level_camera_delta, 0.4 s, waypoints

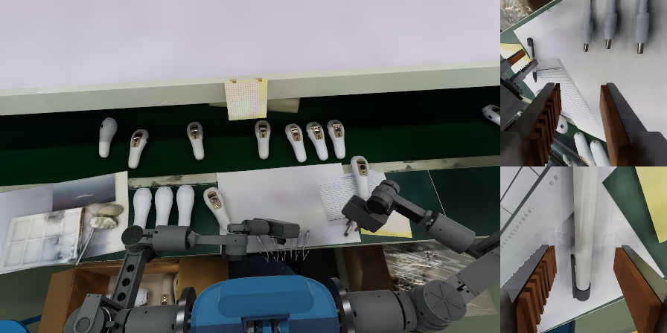R 380 1097 295, -11 98 -14, 81 1 -58, 32. L 136 1016 265, 66 73 18, -74 58 33, 21. Camera 1124, -2 89 46, 100 2 0

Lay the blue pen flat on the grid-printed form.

R500505500500499500499 L500500500500500500498
